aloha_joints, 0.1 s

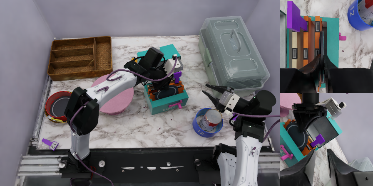R joints -22 34 31 3 -79 -43, 225 -220 283, 53 85 0, 63 -39 67, 22. L joints -44 111 95 -30 28 14, 313 -88 164, 12 -75 -65, -94 -29 16, 3. Camera -156 38 956, 48 0 -88, -1 -100 -1
[-0.768, 1.933, 1.652, -0.521, 0.482, 0.238, 0.04, -0.377, 0.602, 0.542, 0.048, -1.382, -0.747, 0.26]

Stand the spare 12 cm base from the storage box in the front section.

[-0.813, 1.901, 1.526, -0.370, 0.417, 0.244, 0.00, -0.377, 0.602, 0.542, 0.048, -1.382, -0.747, 0.27]
